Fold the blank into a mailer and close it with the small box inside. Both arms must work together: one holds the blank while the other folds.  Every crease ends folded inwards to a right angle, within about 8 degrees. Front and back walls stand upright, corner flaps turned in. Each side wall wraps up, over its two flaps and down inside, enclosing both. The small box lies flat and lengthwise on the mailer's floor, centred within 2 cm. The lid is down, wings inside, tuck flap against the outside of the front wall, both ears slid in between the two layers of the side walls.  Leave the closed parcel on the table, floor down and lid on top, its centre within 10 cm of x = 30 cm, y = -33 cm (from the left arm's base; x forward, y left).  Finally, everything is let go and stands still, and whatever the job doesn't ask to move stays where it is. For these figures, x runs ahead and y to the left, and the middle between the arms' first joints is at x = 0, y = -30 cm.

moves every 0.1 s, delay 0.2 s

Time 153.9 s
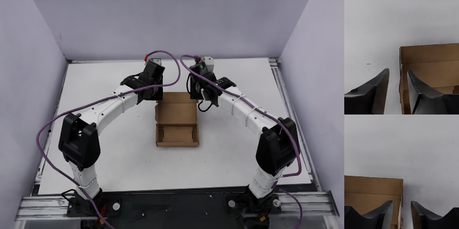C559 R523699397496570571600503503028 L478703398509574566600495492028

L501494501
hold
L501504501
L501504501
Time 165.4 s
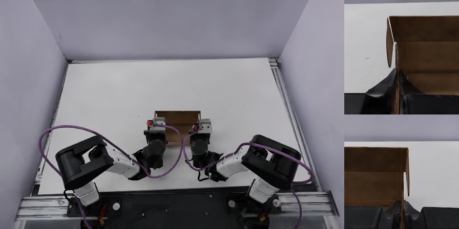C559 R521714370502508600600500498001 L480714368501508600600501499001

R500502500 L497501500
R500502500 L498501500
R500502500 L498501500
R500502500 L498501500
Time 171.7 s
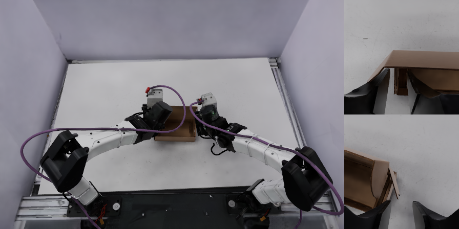C559 R527718372481564574596496527034 L478715376501561579600501499026

R491494511502500502500 L499502499
R493496508501502502500
R491496506501509502500
R491495506501515503500
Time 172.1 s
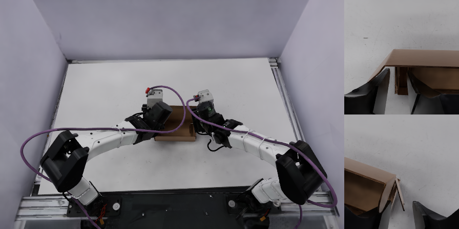C559 R524718375481564575596497528034 L478716375500562579600501499026

R491495504501517503500
R495498502500520502492
R498500501499524502492
R500501500499522501494
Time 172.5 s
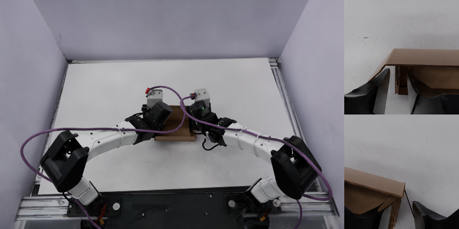C559 R520716377486562577598498520033 L477716375500562579600501499026

R503502499499516501500
R507502498499511500500
R509502499499507500500
R506501499499505499500
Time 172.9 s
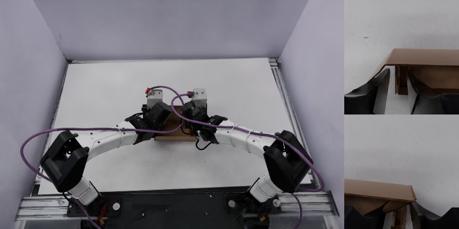C559 R518716377497562579600500504027 L477716375500562579600501499026

R505501499499504499500
R504501499499503499500
R502501500
hold
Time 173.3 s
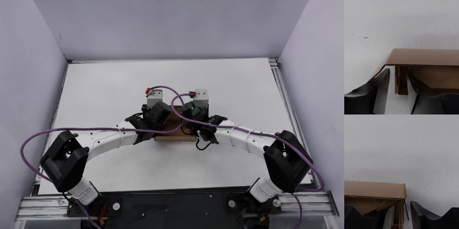C559 R520716377500562578600500500027 L477716375500562579600501499026

hold
hold
hold
hold
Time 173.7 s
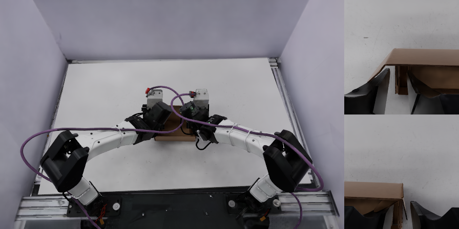C559 R520717377502563578600499499027 L477716375500562579600501499026

R499499500501500500482 L500499501500500500483
R499499500501500500482 L500499501500500500483
R500499500500500500488 L500499501500500500488
R499499500
hold
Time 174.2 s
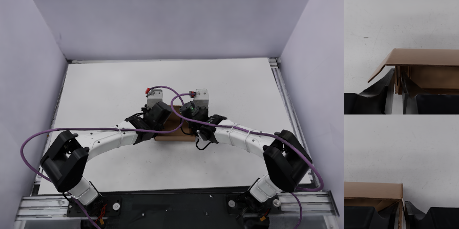C559 R520717377502563578600499498008 L477716375500562579600501499008

hold
hold
R500501499500499500492 L500499501500500500493
R500501499500499500492 L500499501500500500493
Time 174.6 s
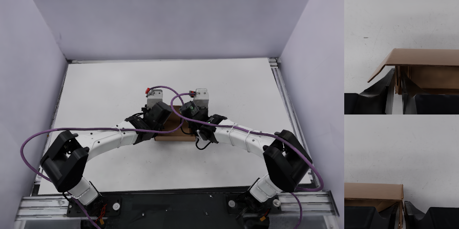C559 R520716377502562578600499498007 L477716375500562579600501499008

hold
R504502500 L498499500
R504502500 L498499500
R503502500 L498499500
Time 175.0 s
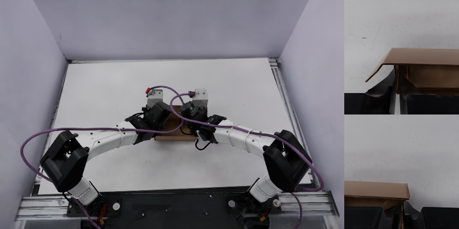C559 R519716377500562578600500500001 L478716375501562579600500498001

R502502499 L498499500
R503502499 L498499500
R503502499 L498499500
R502502499 L498499500
R503503497505501499499 L498501498505500501500
R503504495510501499499 L498502496510500501500
R503505493514501499499 L498504494515500500500
R505505492516501498499 L497504492518500500500
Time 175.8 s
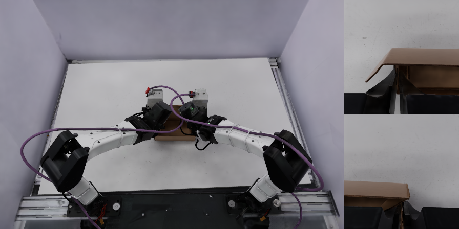C559 R519716377500561579600501500001 L478716376501561579600501499001

R505505494517502498499 L497504491518500500500
R504505494517502499499 L497503492518500501500
R504505494517502499499 L497503493518500501500
R505505495517502499499 L497503493519501501500
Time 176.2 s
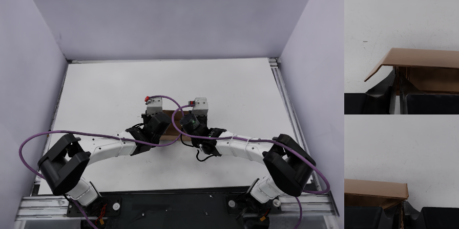C559 R519718374499547588600500501001 L478718374501548588600500500001

R505505495517502499499 L497504494519500501500
R504505496518502499499 L497504495519499500500
R503505497518503499499 L497503497520499500500
R503505497518502499499 L496504496520499500500
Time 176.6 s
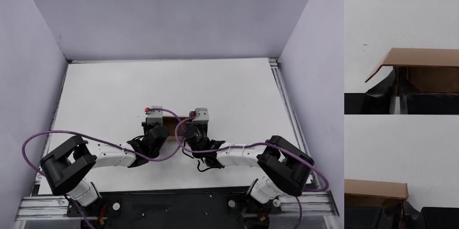C559 R519719372499532595600499501001 L478720371502533595600500498001

R503505497518502499499 L495503495520500501500
R503504495518501499499 L495502494519500501500
R503501495513501499499 L495499494514500502500
R503499496508501499499 L495496495509500502500
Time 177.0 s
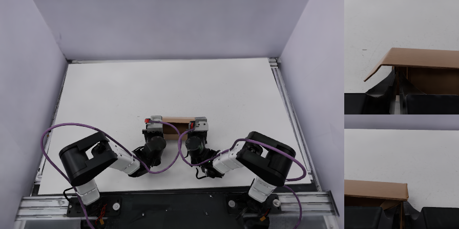C559 R519721372500515599600499500001 L478723371501515599600498499001

R503497497504500499499 L495495496505501503500
R502497498 L494495496503501502500
R502499498 L494497496
R502500497 L494500495
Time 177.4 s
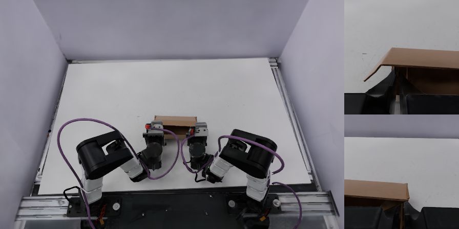C559 R519722371501507600600499500001 L479723371501506600600499499001

R502501498 L496500496
R503501499 L498500498
R503501500
R503501500
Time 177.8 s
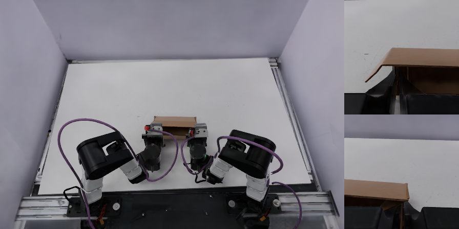C559 R519721370499505600600498501001 L478722370502505600600501498001

R503501500
R503501500
R503503502 L500502502
R503504505 L500503504
R503506507 L500505506
R503506509 L500505509
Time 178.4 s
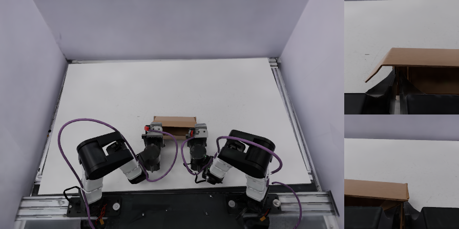C559 R519721370499505600600499501001 L478722369502504600600501498001

R502504508 L500503508
R502501508 L500500507
R500501507499501500516 L499499506
R500501506499501500516 L499499506
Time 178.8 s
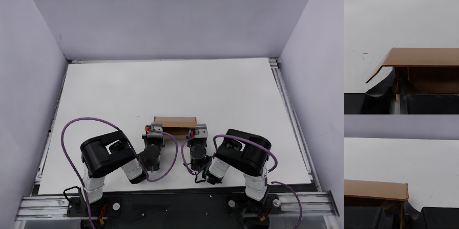C559 R519723371499505600600498501001 L478724370503505600600501497001

R499501506499501500514 L499498506
R495501504 L501498505
R495500496 L501498504
R495500487 L501499504
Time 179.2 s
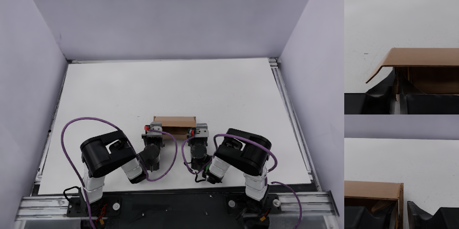C559 R520723372501505600600498499016 L477724370503505600600501497001

R495500479 L501500502
R496499473
R497497472
R497495473
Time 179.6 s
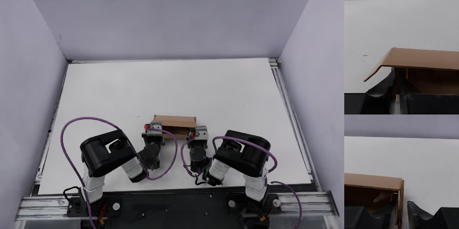C559 R520723368502505600600497498017 L478723372502504600600499498001

R497495474
R492495474500497503500 L505500498
R490495482500497504500 L507499498
R490497490500496504500 L506499499
